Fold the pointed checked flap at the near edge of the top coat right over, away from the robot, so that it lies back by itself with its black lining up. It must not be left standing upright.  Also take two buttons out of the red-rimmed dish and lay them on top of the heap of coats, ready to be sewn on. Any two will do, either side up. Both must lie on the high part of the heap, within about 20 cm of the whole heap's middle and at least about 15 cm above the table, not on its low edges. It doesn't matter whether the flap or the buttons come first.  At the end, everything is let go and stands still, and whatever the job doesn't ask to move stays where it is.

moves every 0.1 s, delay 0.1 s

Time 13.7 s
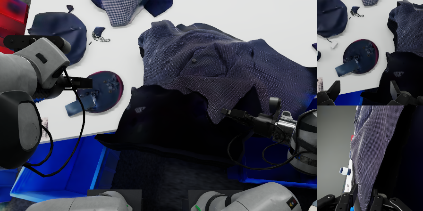C565 R561672324423540550547588501032e596577193 L436621322500587549600501498090e449581171

R499469502473511512500
R500466504470512514500
R503462509468513514500
R507458514467513515500
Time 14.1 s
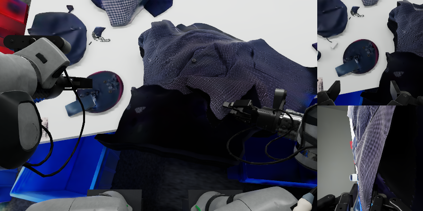C565 R559661324423543548532590471032e588572192 L436621322500587549600501498090e449581171

R510457521467513514500
R512457526467514514500
R514460532467514514500
R515464536467514513500
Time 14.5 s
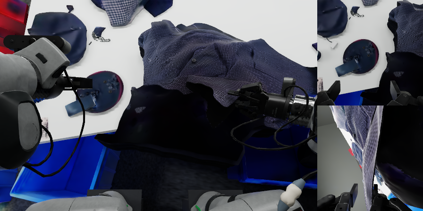C565 R560647330423545545511579440032e582567196 L436621322500587549600501498090e449581171

R516470540466514513500
R515474543466514512500
R514479548466514511500
R514483552466514510500
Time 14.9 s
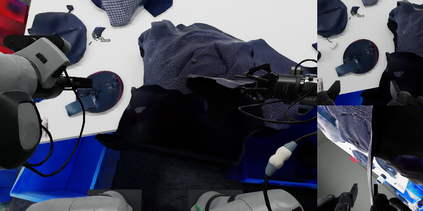C565 R563638339422547541490555417032e579561207 L436621322500587549600501498090e449581171

R514488560466514509500
R514493567466513508500
R515503570468512506500
R516511572469511503500
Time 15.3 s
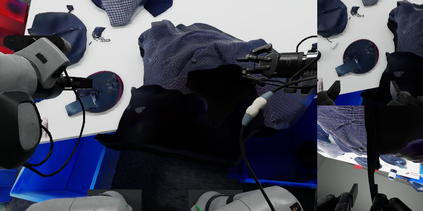C565 R564634354421549537472524407032e573556228 L436621322500587549600501498090e449581171

R517522572470511501500
R517528571471511500500
R517535566472511498500
R517540561472511498500e464535598
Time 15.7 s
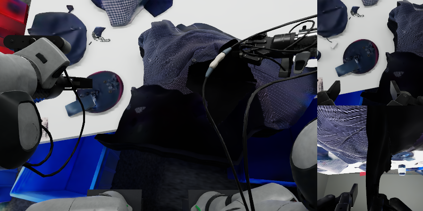C565 R566640373422553532459495409032e562557257 L436621322500587549600501498090e449581171

R516540550475510498500e477536579
R514535542477509499500
R512527532481508500500
R509520526484508500500
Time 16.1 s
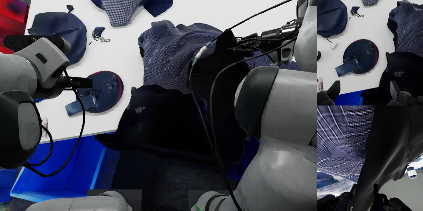C565 R568655385424559526451473417033e554566278 L436621322500587549600501498090e449581171

R512514521488506498500
R514512519491505497500
R524507516494504496500
R533503514497503495500
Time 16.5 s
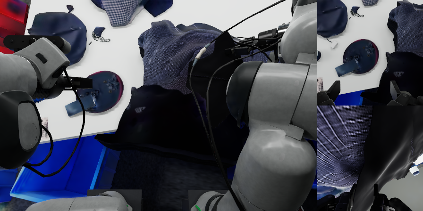C565 R569659387423559522449462423033e555571285 L436621322500587549600501498090e449581171

R542500513499502494500
R551498512500502493500
R549498511500503492500
R533496508500501494500
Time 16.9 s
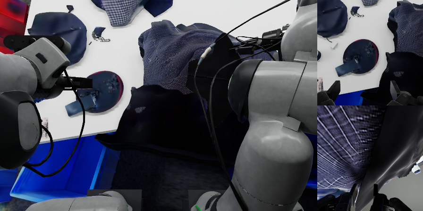C565 R578660388424560525446462425032e557573288 L436621322500587549600501498090e449581171

R512494506500498495500
R501492507500497496500
R498492507500497496500
R499492506500497496500
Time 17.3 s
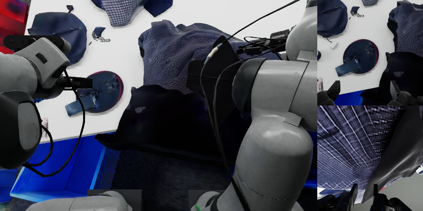C565 R581660389424560525445462425032e559575289 L436621322500587549600501498090e449581171

R500493505500498496500
R501496502499499497500
R502499499
R503501497
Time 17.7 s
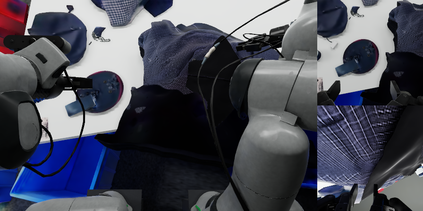C565 R581658391426562524446465424032e558575289 L436621322500587549600501498090e449581171

R503502497
R502501497
R500500498
hold
